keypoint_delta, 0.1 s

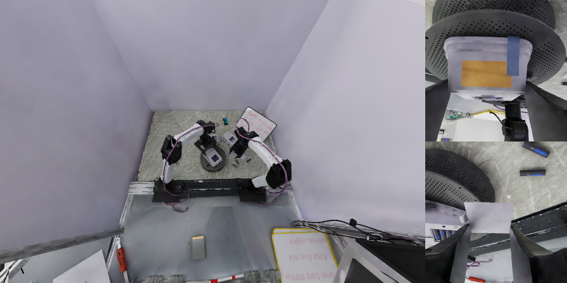R 180 831 370, -11 99 11, 78 16 -61, 44. L 2 854 410, 11 98 -15, 76 1 65, 85. Camera 972, 3 87 50, 100 -3 0

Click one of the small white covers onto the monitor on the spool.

R430495481510495516482498518 L497527504450505470514497523
